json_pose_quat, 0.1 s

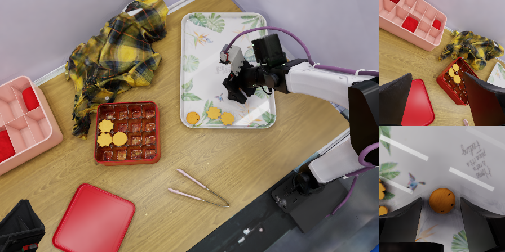R 358 -326 25, 56 29 -78, 45 -89 -1, 63. L 306 280 290, 96 3 -27, 17 -85 50, 84. Camera 150 -5 752, 24 -16 -96, -58 -82 -1
{"right": {"position": [0.358, -0.326, 0.025], "rotation": [0.083, -0.917, -0.216, -0.325], "gripper": 0.063}, "left": {"position": [0.306, 0.280, 0.290], "rotation": [0.152, 0.764, 0.225, 0.585], "gripper": 0.084}}

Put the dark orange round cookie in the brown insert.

{"right": {"rotation": [0.083, -0.917, -0.216, -0.326], "gripper": 0.064}}
